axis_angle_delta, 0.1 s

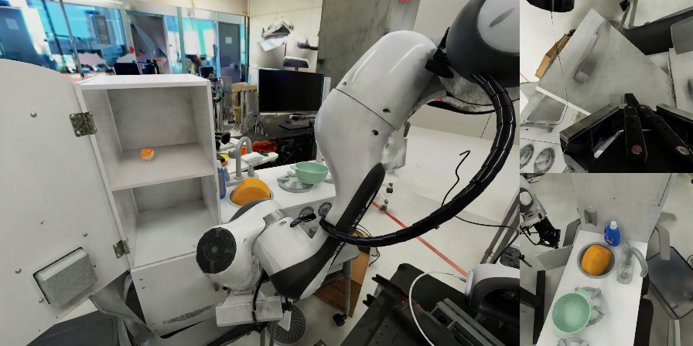R 582 130 -123, 30 -48 -82, 63 75 -21, 0. Camera 216 425 426, 69 -58 -43, -64 -77 0

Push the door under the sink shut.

position: 0.6 -4.0 0.7; rotation: 0.06 -0.89 -0.45 1.1
